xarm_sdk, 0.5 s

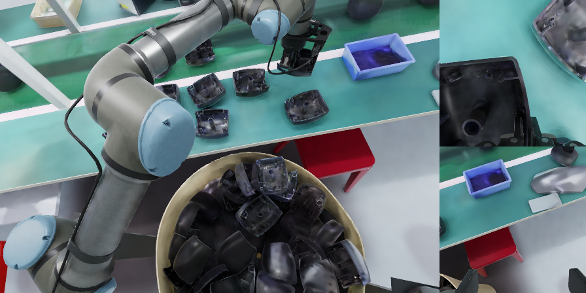R 373 -527 446, 51 3 -86, 1 -100 -4, 87. L 665 -71 96, -2 -7 -100, -95 31 0, 10. Camera 76 -7 766, 37 16 -91, 19 -98 -10
right.set_servo_cartesian([373.4, -526.8, 446.2, -177.7, -30.4, -0.8])
right.set_gripper_position(847)
left.set_servo_cartesian([665.0, -70.7, 96.1, -179.7, -3.9, -108.4])
left.set_gripper_position(98)

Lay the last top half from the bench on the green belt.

left.set_servo_cartesian([729.5, 55.0, 95.4, -179.8, -3.9, -108.4])
left.set_gripper_position(0)
